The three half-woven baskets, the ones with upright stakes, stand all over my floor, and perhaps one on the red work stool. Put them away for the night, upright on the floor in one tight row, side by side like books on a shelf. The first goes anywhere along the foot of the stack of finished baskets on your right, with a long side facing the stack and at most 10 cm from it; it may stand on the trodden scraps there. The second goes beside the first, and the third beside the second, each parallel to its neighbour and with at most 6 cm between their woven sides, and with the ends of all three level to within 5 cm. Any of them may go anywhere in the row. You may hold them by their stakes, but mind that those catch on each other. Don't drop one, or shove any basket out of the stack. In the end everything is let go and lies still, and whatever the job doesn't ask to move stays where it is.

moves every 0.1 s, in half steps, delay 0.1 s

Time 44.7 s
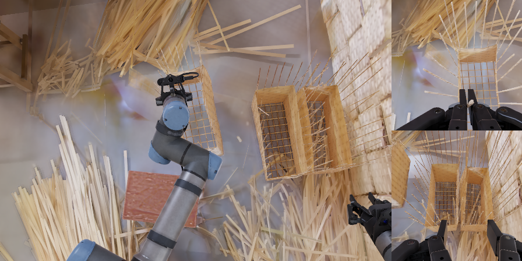C578 R598775254492579561599500512049 L454806345482586548598511517004

L615548454
L613548450
L607546439500504500496
L600542431
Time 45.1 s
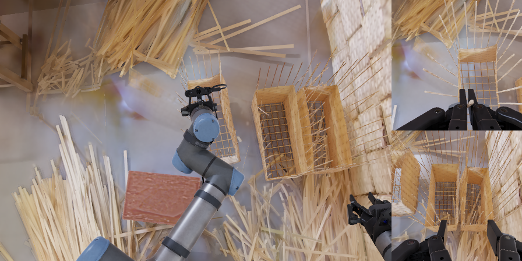C578 R598775254492579561599500512049 L475814336482586548598511517004

L583538423502508500496
L569534425502506500496
L548528432502508500496
L537522439
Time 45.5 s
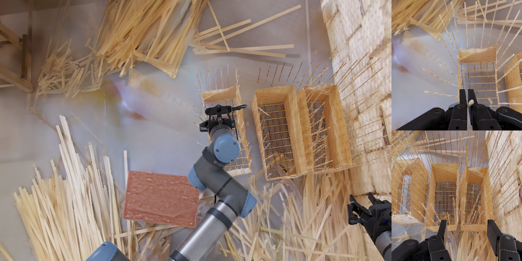C578 R598775254492579561599500512049 L489820323485586549599510513004

L521514455500504500496
L516510466
L506506483
L503504492
